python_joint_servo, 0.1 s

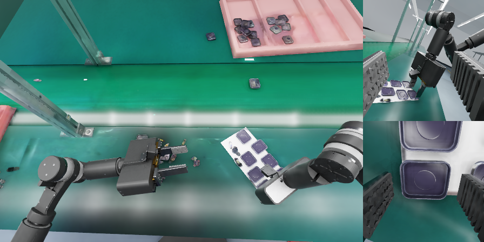R joints -58 75 49 -96 33 110 10, 432 -207 35, -1 -1 -100, 56 -83 0, 56. L joints -95 -91 110 -93 -99 64 61, 474 57 197, 9 -98 19, -91 0 41, 52. Camera 367 45 636, 43 3 -90, 2 -100 -2
right.servo_j([-1.012, 1.305, 0.854, -1.667, 0.579, 1.916, 0.175])
right.gripper.move(0.056)
left.servo_j([-1.663, -1.581, 1.923, -1.620, -1.737, 1.109, 1.073])
left.gripper.move(0.052)

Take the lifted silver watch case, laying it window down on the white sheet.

right.servo_j([-0.922, 1.347, 0.886, -1.624, 0.599, 1.973, 0.160])
right.gripper.move(0.054)
left.gripper.move(0.051)
